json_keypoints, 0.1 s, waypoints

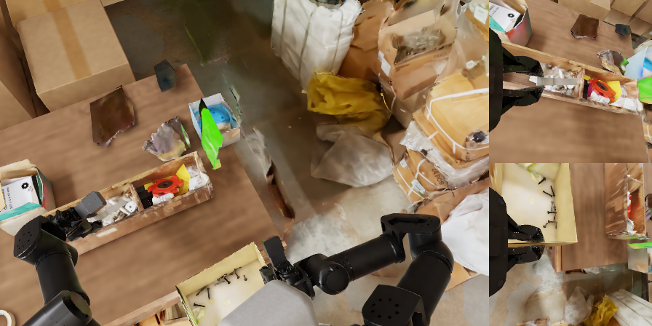R 293 -123 924, 46 3 -89, 2 -100 -2, 4. L 644 312 968, 36 -26 -90, -92 -26 -29, 21. Camera 71 53 2140, 43 -19 -88, -41 -91 0
{"right": {"points": [238.2, -126.3, 1030.9, 293.0, -110.5, 924.6, 293.6, -134.7, 924.1]}, "left": {"points": [601.2, 342.9, 1075.9, 625.3, 306.4, 962.3, 662.8, 316.8, 974.2]}}

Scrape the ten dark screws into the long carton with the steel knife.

{"right": {"points": [247.6, -127.9, 1039.9, 304.1, -112.1, 934.7, 304.8, -132.0, 934.0]}, "left": {"points": [606.1, 342.1, 1071.4, 641.2, 308.4, 961.2, 659.5, 313.6, 967.3]}}
